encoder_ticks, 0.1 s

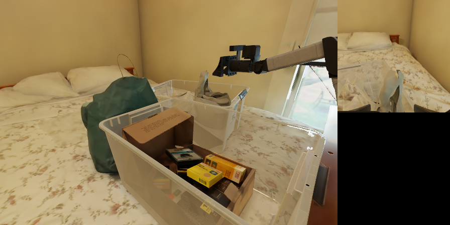R joints -9 114 91 18 0 -1, 607 -93 244, 98 -15 -9, -14 -99 1, 73. Camera 99 747 423, 68 -61 -41, -67 -74 0
1950,3341,3078,2250,2045,2038,73

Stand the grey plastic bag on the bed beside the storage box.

1943,3363,3085,2245,2044,2045,73
